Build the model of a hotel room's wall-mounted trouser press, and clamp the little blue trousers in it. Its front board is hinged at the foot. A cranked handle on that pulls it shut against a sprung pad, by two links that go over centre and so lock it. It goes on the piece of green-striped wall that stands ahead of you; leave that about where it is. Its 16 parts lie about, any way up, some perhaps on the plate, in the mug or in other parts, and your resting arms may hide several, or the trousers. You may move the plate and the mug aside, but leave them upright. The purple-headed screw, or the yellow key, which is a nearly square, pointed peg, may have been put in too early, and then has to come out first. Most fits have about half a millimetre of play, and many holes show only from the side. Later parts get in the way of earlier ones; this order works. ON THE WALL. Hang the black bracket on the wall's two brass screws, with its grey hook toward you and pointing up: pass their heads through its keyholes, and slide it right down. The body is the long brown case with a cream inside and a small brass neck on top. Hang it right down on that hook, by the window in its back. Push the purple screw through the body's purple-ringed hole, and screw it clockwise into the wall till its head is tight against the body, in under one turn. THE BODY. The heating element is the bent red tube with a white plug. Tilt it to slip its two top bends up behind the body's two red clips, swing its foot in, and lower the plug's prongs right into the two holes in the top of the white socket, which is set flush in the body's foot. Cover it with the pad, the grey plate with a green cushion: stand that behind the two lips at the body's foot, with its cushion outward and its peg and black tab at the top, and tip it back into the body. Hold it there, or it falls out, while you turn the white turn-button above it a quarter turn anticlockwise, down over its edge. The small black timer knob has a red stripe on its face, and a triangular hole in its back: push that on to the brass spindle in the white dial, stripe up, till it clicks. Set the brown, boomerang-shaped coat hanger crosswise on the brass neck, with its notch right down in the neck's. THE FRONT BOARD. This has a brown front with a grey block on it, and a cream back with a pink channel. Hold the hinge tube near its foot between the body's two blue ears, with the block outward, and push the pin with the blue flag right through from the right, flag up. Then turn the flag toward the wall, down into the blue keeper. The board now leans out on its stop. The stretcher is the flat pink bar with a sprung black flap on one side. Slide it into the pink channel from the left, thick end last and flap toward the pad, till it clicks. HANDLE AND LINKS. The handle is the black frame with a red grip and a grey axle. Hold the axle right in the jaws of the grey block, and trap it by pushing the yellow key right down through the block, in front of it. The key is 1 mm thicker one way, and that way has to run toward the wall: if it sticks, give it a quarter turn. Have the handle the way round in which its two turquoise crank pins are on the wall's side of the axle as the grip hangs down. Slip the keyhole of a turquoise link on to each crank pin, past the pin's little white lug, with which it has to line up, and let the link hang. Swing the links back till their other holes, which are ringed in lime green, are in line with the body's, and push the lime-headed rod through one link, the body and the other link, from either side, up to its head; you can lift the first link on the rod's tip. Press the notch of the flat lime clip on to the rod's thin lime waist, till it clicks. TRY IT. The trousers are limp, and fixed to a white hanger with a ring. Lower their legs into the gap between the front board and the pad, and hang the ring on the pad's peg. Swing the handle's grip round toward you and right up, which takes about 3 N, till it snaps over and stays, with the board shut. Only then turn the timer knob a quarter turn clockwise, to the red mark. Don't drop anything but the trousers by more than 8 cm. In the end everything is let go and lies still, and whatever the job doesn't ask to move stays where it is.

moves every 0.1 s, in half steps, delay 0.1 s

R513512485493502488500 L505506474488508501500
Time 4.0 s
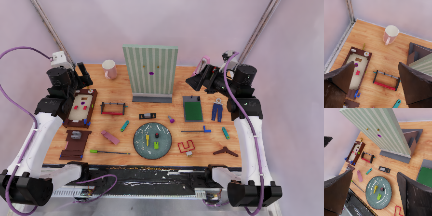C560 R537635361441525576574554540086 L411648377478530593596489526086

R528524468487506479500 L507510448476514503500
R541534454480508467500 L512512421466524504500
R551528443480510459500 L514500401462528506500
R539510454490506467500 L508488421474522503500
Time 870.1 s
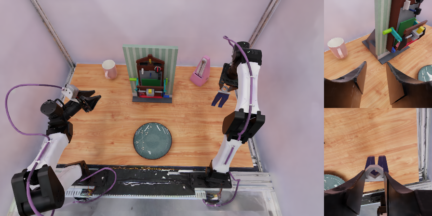C560 R581666374510593537595502469034 L429665365561496579579501439038

R410448497550498493490
R427466512544502493490
R431474516544502493490
R429470514546502493490
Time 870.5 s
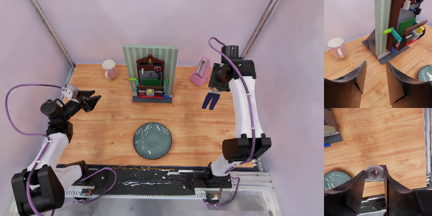C560 R565657368510583555597504475034 L429665365561496579579501439038

R433468512544502493490
R428458510548502495490
R429456512550504495490
R433466512544504495490
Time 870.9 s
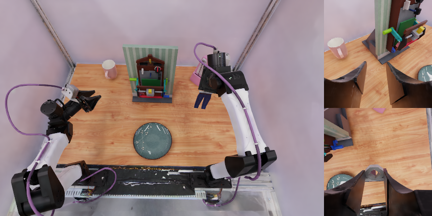C560 R554652365511571569598505480034 L429665365561496579579501439038

R428464510546504495490
R429462512548506495490
R434468510546506497490
R430464508548506497490
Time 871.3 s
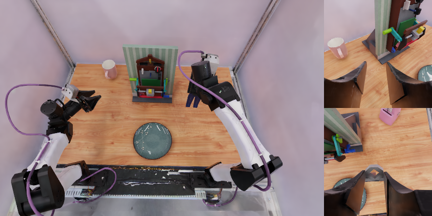C560 R541648363509558581599505485034 L429665365561496579579501439038

R430460508550508497490
R436460510546508499490
R430460508548508499490
R430458508548508499490
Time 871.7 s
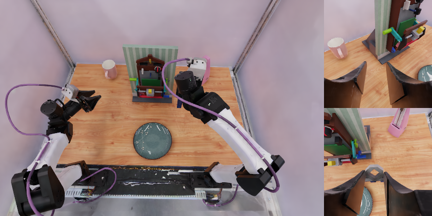C560 R530644361508542590599504489034 L429665365561496579579501439038

R436462506546508499490
R430458504546506499490
R430458504548506497490
R434462504544506497490
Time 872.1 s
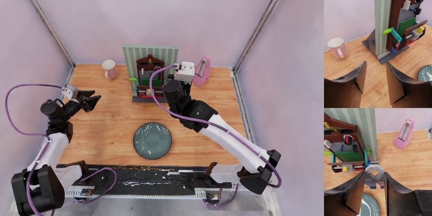C560 R519639360507524597600505492034 L429665365561496579579501439038

R424464506544504497490
R420464511544504495490
R424472510540502496490
R421472517540500496490
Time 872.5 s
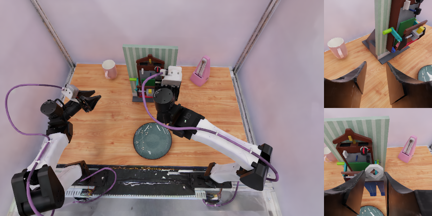C560 R508634360506505600600503494034 L429665365561496579579501439038

R421466523542500498490
R425464524540498498490
R434470538536498498490
R447470551532496498490
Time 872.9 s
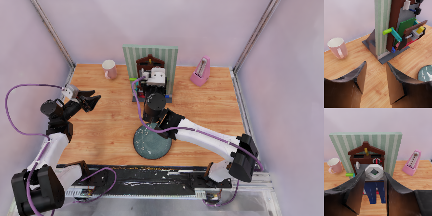C560 R497631364506488599600501494034 L429665365561496579579501439038

R465470554526496501490
R475468552520494503490
R489468545516494505490
R488472541512492505490
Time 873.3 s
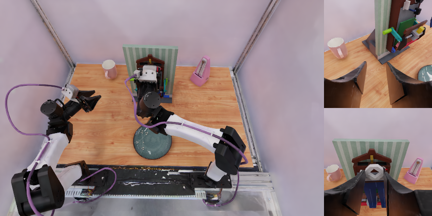C560 R493630371507481598600499493034 L429665365561496579579501439038

R482482541510490503490
R478492543508490502490
R476500543506490500490
R474504540506490500490
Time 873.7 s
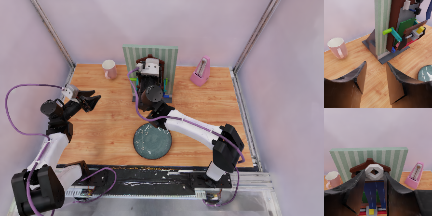C560 R494627376508478597600501492034 L429665365561496579579501439038

R476504533504488500490
R477504523504488500490
R477500521504490500490
R477500523504490500490
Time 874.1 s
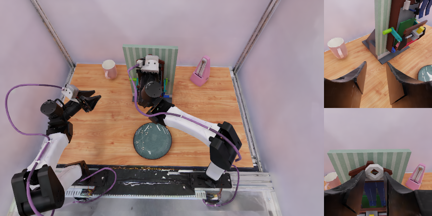C560 R494627380507478597600500493034 L429665365561496579579501439038

R478500527506490500490
R480504529504492500490
R481504523504492500490
R479502517504492500490
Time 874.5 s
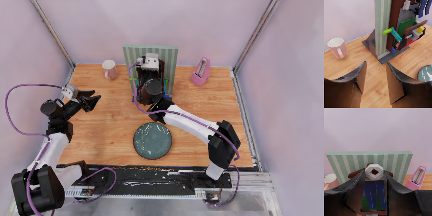C560 R494627382507477597600500493034 L429665365561496579579501439038

R479500511504490502490
R480500509504492502490
R480500509504492502490
R482500509504492502490
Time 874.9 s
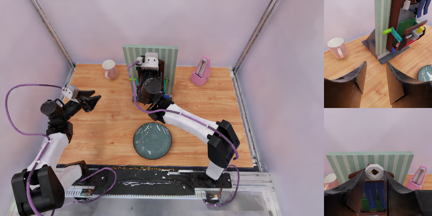C560 R493627383507478597600500493034 L429665365561496579579501439038

R484500509504492502490
R488498507504494502490
R494494502
R498492498
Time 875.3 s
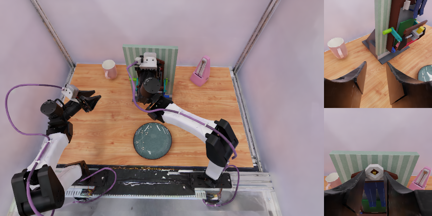C560 R491628384503477597600499497034 L429665365561496579579501439038

R502492498
R504494498
R504496498
hold
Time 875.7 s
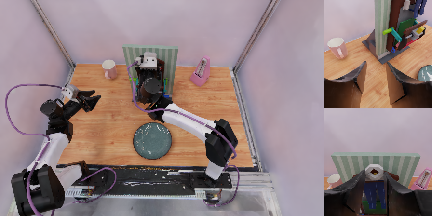C560 R491628384503476597600501497034 L429665365561496579579501439038

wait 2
R502516498
R502530500
R502544500
R500562500
